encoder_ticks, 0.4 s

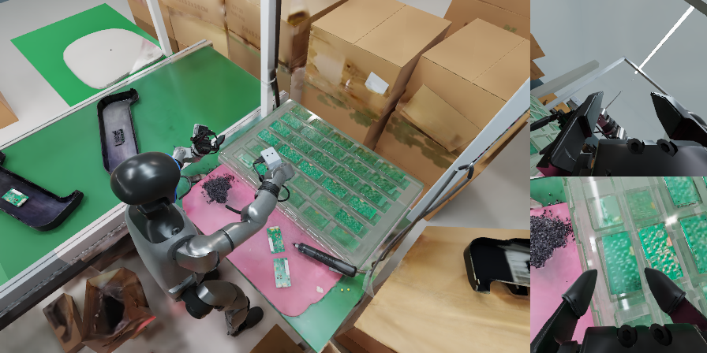R joints -90 -20 47 61 12 29 69, 394 3 86, 13 60 -79, 97 -23 -2, 64. L joints -32 28 26 26 -83 56 -70, 308 182 228, 39 -49 78, -75 32 58, 67. Camera -54 -431 1000, 39 40 -83, 71 -70 0
1024,1825,2577,2743,2187,2376,2828,64,1683,2370,2343,2349,1103,2684,1251,67

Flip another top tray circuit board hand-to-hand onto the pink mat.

1033,1841,2578,2782,2183,2344,2816,65,1683,2370,2343,2349,1103,2684,1251,68
